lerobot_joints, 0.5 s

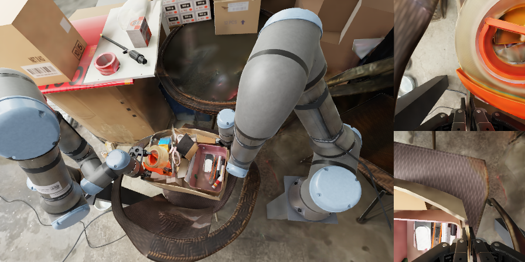R joints -20 -124 -141 -5 90 73, 254 -179 -125, 0 -1 -100, -6 -100 1, 6. L joints -134 -119 -162 8 96 -36, 88 249 -100, 4 10 -99, -14 -99 -10, 9. Camera -122 -203 848, 43 18 -89, 8 -98 -16
{"right_j1.pos": -20.3, "right_j2.pos": -124.5, "right_j3.pos": -140.9, "right_j4.pos": -5.2, "right_j5.pos": 90.1, "right_j6.pos": 72.7, "right_grip.pos": 7, "left_j1.pos": -133.9, "left_j2.pos": -118.9, "left_j3.pos": -161.7, "left_j4.pos": 8.3, "left_j5.pos": 95.8, "left_j6.pos": -36.4, "left_grip.pos": 10}

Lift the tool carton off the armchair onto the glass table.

{"right_j1.pos": -20.3, "right_j2.pos": -96.7, "right_j3.pos": -138.9, "right_j4.pos": -34.7, "right_j5.pos": 90.1, "right_j6.pos": 72.6, "right_grip.pos": 0, "left_j1.pos": -134.1, "left_j2.pos": -69.3, "left_j3.pos": -154.7, "left_j4.pos": -48.0, "left_j5.pos": 95.8, "left_j6.pos": -36.6, "left_grip.pos": 0}
